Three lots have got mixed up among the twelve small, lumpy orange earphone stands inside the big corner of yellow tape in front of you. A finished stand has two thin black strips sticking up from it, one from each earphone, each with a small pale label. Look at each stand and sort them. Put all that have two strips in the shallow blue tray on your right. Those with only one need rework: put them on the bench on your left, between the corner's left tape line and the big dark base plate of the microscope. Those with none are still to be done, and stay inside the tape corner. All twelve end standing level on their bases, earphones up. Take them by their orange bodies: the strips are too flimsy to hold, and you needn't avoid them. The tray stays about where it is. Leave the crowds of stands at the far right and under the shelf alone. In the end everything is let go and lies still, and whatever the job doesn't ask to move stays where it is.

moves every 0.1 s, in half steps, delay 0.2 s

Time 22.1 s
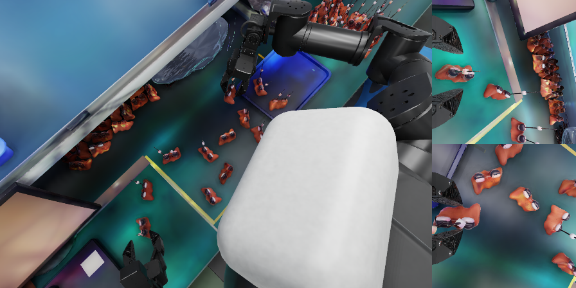C575 R515696350479594473405486527037e604619332 L441693227460566564589509546055e514615123

R645504534500482497490 L535430410
R643504532500484497490 L531438418
R642504531500482497490 L524454438e517380505
R643504532500482497490 L517468454e490398499
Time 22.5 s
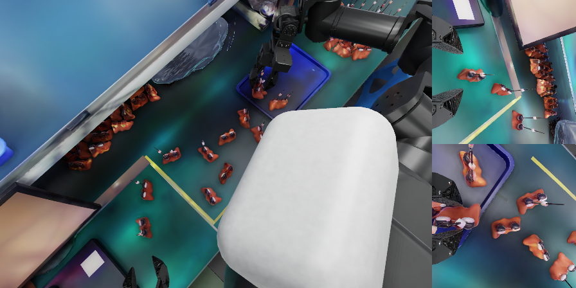C575 R538696354483594471402486514037e614610331 L447680213461565565589508545055e527593120

R630506532500484497490 L514488475
R618510528501486499490 L505500488
R583516521500492500490 Le470480489
R559520518500496500490e487534496 Le463478488
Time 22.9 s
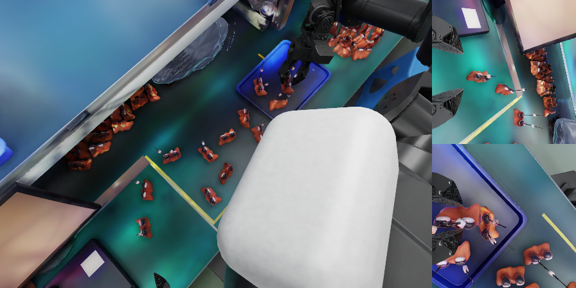C575 R568697360488594468401487497037e618602331 L451673204460566564588509546055e529574121

R523512510 L506504500
R502502507 L501502499
R499498501 L499502499
hold
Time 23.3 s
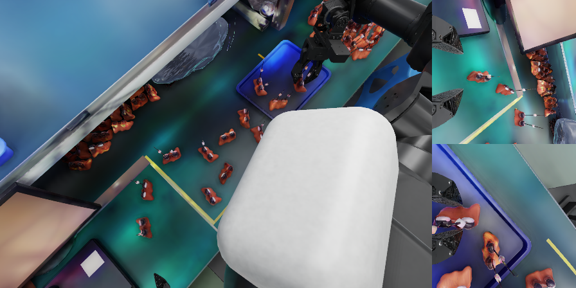C575 R579700363490594468401487494037e617606331 L451673204460566564588509546055e525571120

hold
hold
hold
hold
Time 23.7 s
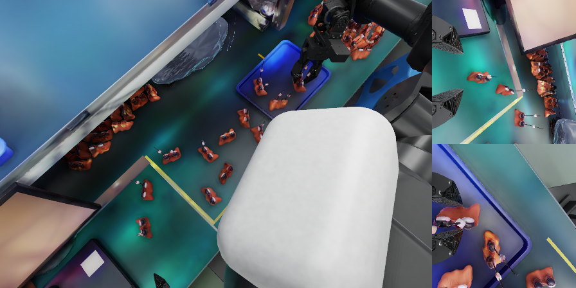C575 R578700363489594468401487494037e617606331 L451673203460566563588509546055e525571120

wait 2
R500518500
R500538500
R494544500
R492540503
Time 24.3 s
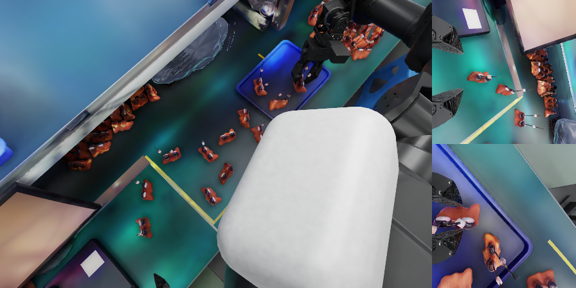C575 R579703363490594468401488494037e616608331 L451673203460566563588509546055e525571120

R490528505
R492516503
R494506503501500501519
R496504502500500500519e499490507
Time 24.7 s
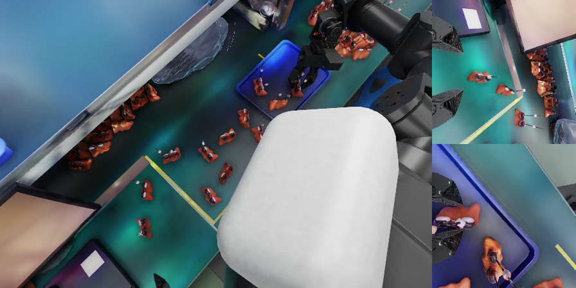C575 R579710363490594468401487494037e612614331 L451673203460566564588509546055e525571120

R497498500500500500515e500484508
R503492503501498499506
R497478500
R499468499
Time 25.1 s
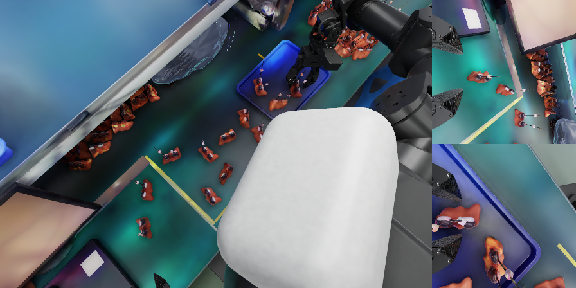C575 R579711363490594468401487494053e611613332 L451673203460566564588509546055e525571120

R503454497
R504448496
R491464481496496496500
R477482466493494496500
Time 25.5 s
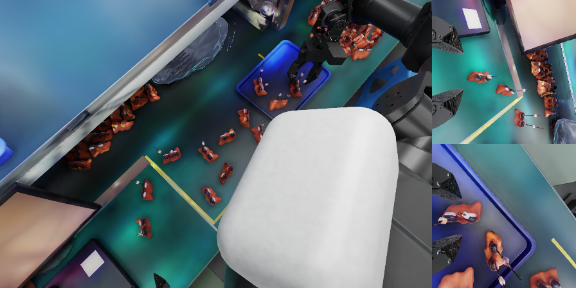C575 R578704364489594468401486494054e615607332 L451673203460566564588509546055e525571120

R453494439486492498500
R440498427484490497500
R420502406481486497500
R410500397479484497500
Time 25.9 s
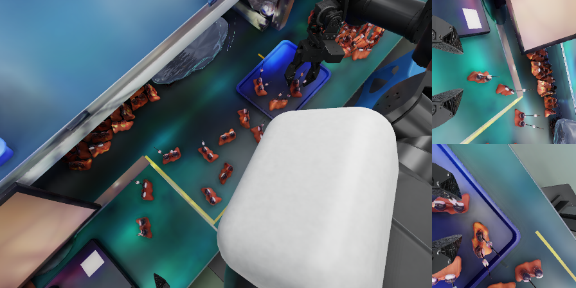C575 R572698356493592462401489492054e617604332 L451673203460566564588509546055e525571120

R405498390476482497506
R405498393476484497506
R412500404480486498500
R421502415482486500500
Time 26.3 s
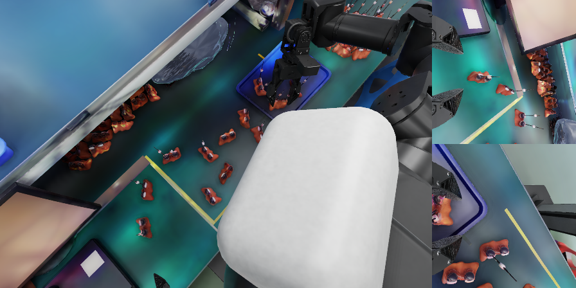C575 R555698335501585448402491483057e612612331 L451673203460566564588509546055e525571120

R442508436486490501500
R455516451490492499500
R478512477496496499500e478506507
R491504492e491492510
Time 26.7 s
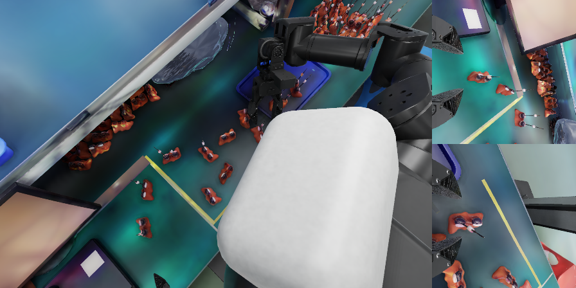C575 R541700320506579439403489477060e604621331 L451673203460566564588509546055e525571120

R503498506
hold
hold
hold
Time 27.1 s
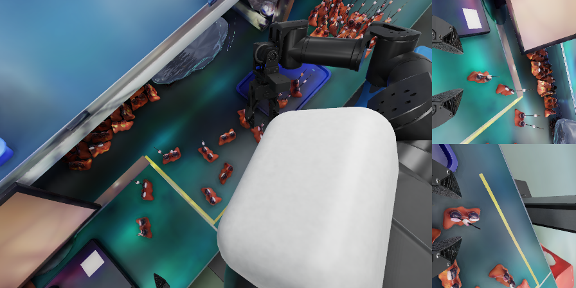C575 R540701318507578438404489476060e602622331 L451673203460566564588509546055e525571120

R498516493
R499534486
R503544481
R505544483
R505536486499502499494e490506499
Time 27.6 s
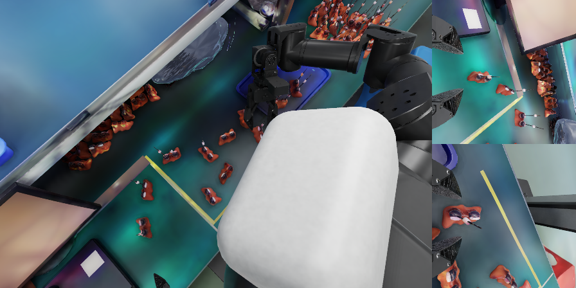C575 R539703317506578438404489476060e601623331 L451673203460566564588509546055e525571120

R504530487499502499494e492502503
R506518497501500499463
R501508499501500499466
R500502500500500500475
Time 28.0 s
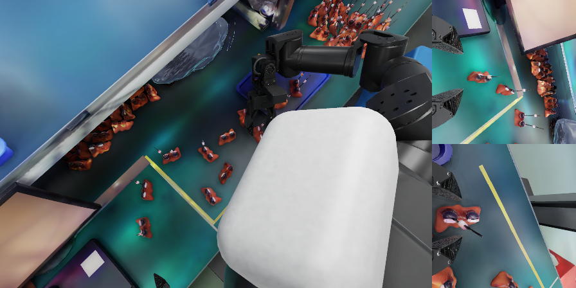C575 R540711314506578437403489477052e599625330 L451673203460566564588509546055e525571120

R499500499500498500486
R499488499500498500486
R499476499500500500486
R500454500
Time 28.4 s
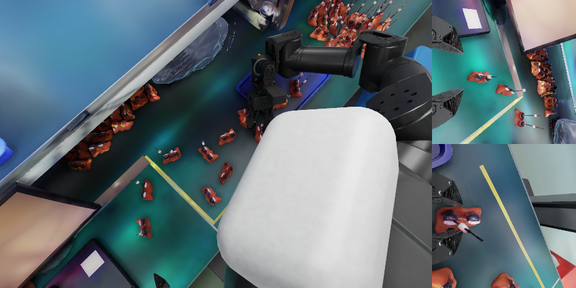C575 R540711314507578438403489476037e599625330 L451673203460566564588509546055e525571120

R501438501
R484436488500502500490
R465444473500504500490
R437466451500506503490
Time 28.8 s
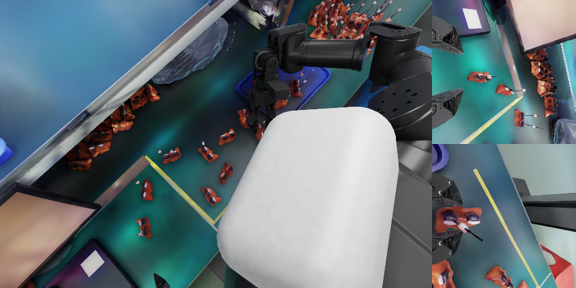C575 R539702314506578437403490478037e603621332 L451673203460566564588509546055e525571120

R419486438501510501490e482512502
R401496419500510503490
R391496409500512503490
R385496404499512501490
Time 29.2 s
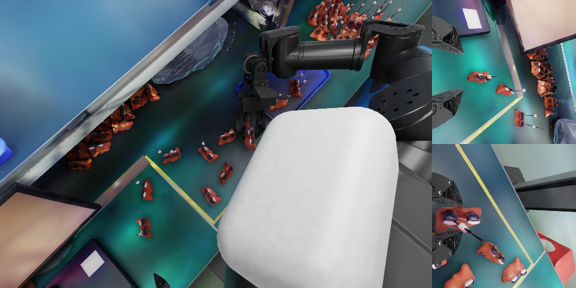C575 R526697304502578438402490485037e601621332 L451673203460566564588509546055e525571120

R386494405499512501490
R383494405500514503490
R386494405500514503490e424568453
R386494405499512501490e416568443
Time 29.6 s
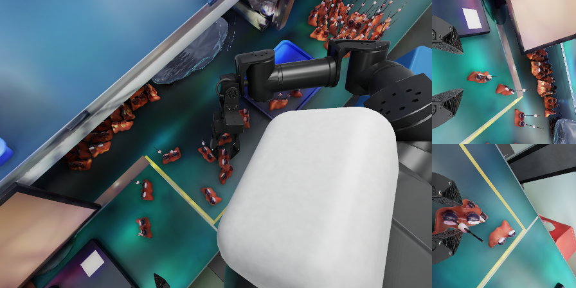C575 R505697288496578438401491495037e592629330 L451673203460566564588509546055e525571120

R386494402496514502490
R385498407499514501490
R385498407499514501490
R398504416499514501490
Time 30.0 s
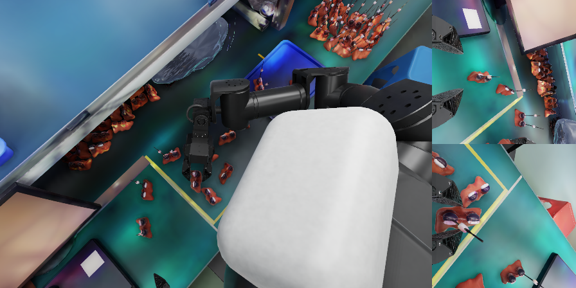C575 R479697268487578439401490507036e573642318 L451673203460566564588509546055e525571120

R410514427500512500490
R433520445501508499490
R451520459500506500490
R475514483
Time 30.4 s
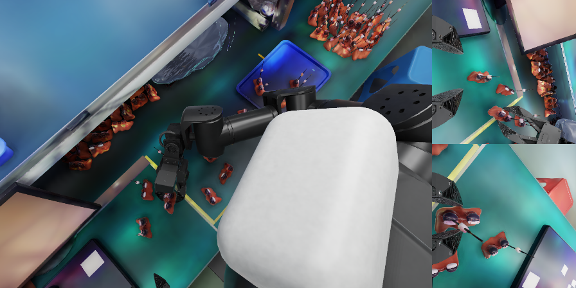C575 R459698252481578440402489517036e556646308 L451673203460566564588509546055e525571120

R494506495
hold
hold
hold
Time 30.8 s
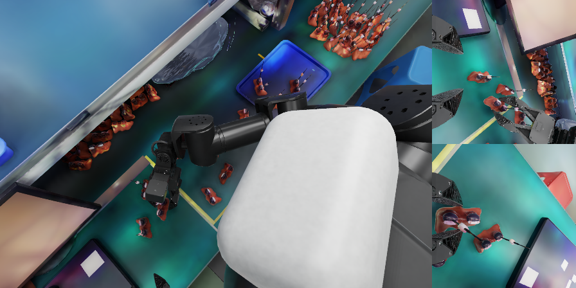C575 R454700248480578440402489519036e551647304 L451673203460566564588509546055e525571120

R499520501
R499540501
R503548500
R506546497
R504532496e495494506
R504522496e493492510
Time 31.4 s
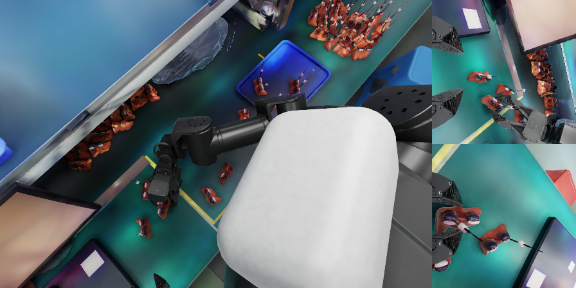C575 R454707249479578441403488519036e551647304 L451673203460566564588509546055e525571120

R503512503501498499519
R503506503501500499519
R500498500500500500516
R500492500500500500506
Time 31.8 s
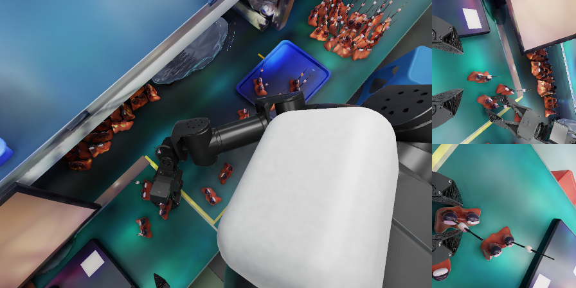C575 R454711248480578441402489519038e550646304 L451673203460566564588509546055e525571120

R500478500e497490519
R500464500e496486523
R499450501
R501442499
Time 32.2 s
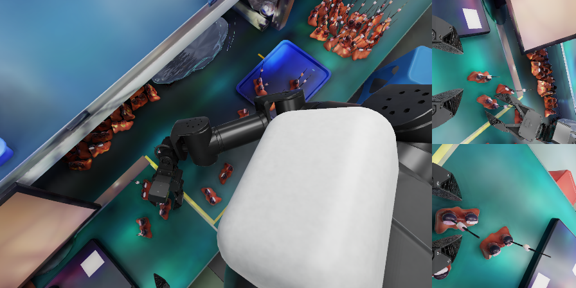C575 R454710248480578441402490520054e550646306 L451673203460566564588509546055e525571120

R512452516503492503500
R523464534504484504500
R542484564510476504500
R555492582517468505500
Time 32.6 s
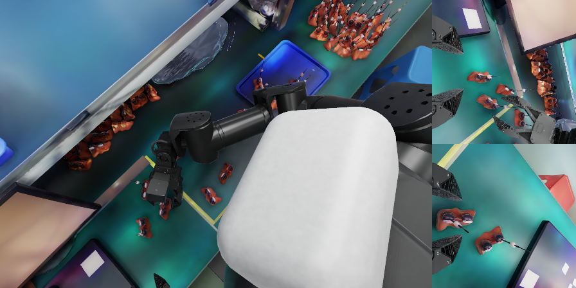C575 R456699250482579441402489515054e551643311 L451673203460566564588509546055e525571120

R570500604522462506500
R578500614522456506500
R581502622523456504505
R580502621524456506505
